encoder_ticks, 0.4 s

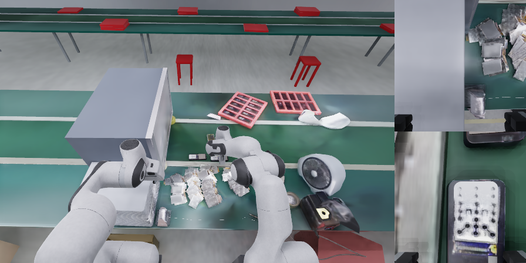R joints 9 52 3 -88 -2 133 -36, 658 -144 18, -12 -1 -99, 99 6 -12, 69. L joints -1 -37 0 -160 0 121 45, 322 273 302, -3 -1 -100, -1 -100 1, 78. Camera -96 17 1131, 67 0 -74, 1 -100 1
2152,2644,2082,1050,2024,3560,1638,69,2037,1623,2049,228,2043,3420,2556,78

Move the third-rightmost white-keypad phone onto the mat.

2152,2672,2082,1081,2024,3566,1638,69,2037,1623,2049,228,2043,3420,2556,78
